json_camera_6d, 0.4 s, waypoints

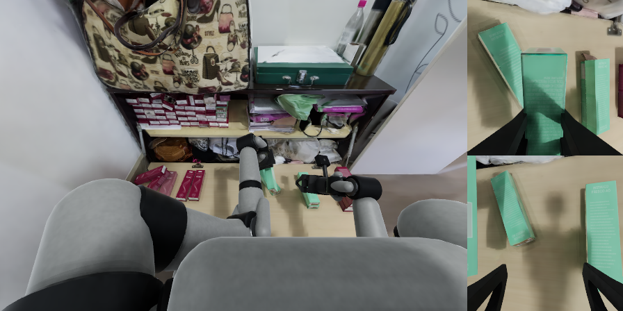R 294 116 668, -23 11 97, 97 13 21, 69. L 157 46 743, 47 34 82, 88 -29 -38, 24. Base. Camera 718, 0 -70 -72
{"right": {"position": [0.294, 0.116, 0.668], "rotation": [0.105, -0.984, 0.141, 0.969, 0.133, 0.210], "gripper": 0.069}, "left": {"position": [0.157, 0.046, 0.743], "rotation": [-0.106, -0.894, 0.436, 0.879, -0.290, -0.380], "gripper": 0.024}, "base": [0.000, 0.000, 0.000]}

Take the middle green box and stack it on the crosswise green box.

{"right": {"position": [0.259, 0.102, 0.650], "rotation": [0.173, -0.978, 0.119, 0.926, 0.203, 0.319], "gripper": 0.070}, "left": {"position": [0.169, 0.035, 0.731], "rotation": [-0.122, -0.896, 0.428, 0.821, -0.334, -0.464], "gripper": 0.018}, "base": [0.000, 0.000, 0.000]}
